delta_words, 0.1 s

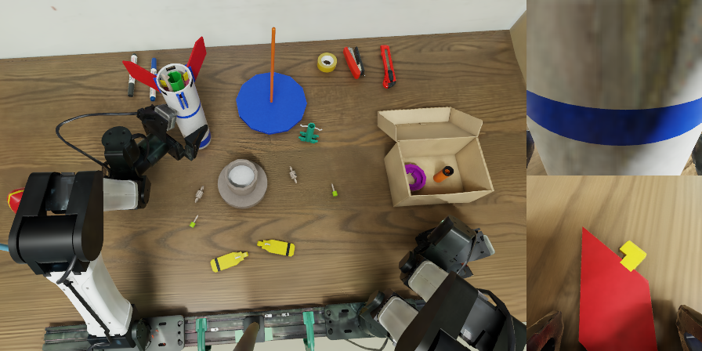R 436 821 109, 67 71 22, 31 1 -95, 68. L -181 720 406, 62 15 77, 78 -1 -62, 93. Camera 835, 0 94 34, 100 0 0

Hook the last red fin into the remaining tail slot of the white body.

R down 1 away 1 tipaway 0 close 4 L right 0 close 3
